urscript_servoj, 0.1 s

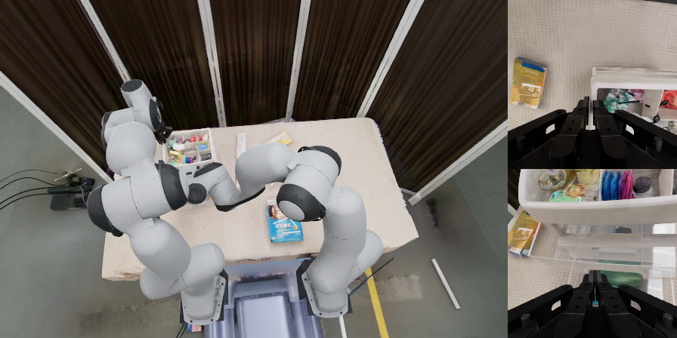R joints 31 24 25 -118 -79 158 66, 383 304 149, 50 29 -81, 24 -95 -20, 1. L joints 18 7 -3 -117 1 125 -37, 556 405 241, 2 1 -100, 13 -99 -1, 5. Camera -147 25 1226, 48 -1 -88, -5 -100 -2
servoj([0.5334, 0.4193, 0.4359, -2.0632, -1.3715, 2.7522, 1.1516]) # right
rq_move(251) # right
servoj([0.3158, 0.1210, -0.0506, -2.0453, 0.0131, 2.1863, -0.6499]) # left
rq_move(239) # left

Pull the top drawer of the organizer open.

servoj([0.5482, 0.3674, 0.4331, -2.1264, -1.4221, 2.7707, 1.2337]) # right
rq_move(254) # right
servoj([0.3116, 0.1280, -0.0549, -2.0508, 0.0059, 2.1808, -0.6581]) # left
rq_move(255) # left
